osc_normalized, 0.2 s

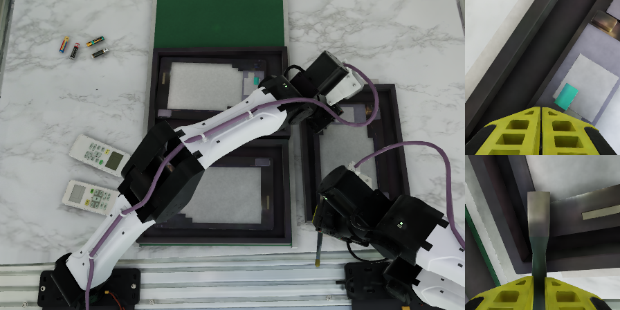R 116 -164 52, 17 27 -95, -30 -90 -31, 8. L 365 -196 35, 30 -50 -81, -86 -50 -1, 0. Camera -1 -2 856, 30 2 -95, -2 -100 -3

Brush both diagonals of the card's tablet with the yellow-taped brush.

[0.052, 0.002, 0.138, 0.000, -0.047, 0.019, 1.00, -0.001, 0.001, 0.104, -0.004, -0.002, -0.004, 1.00]
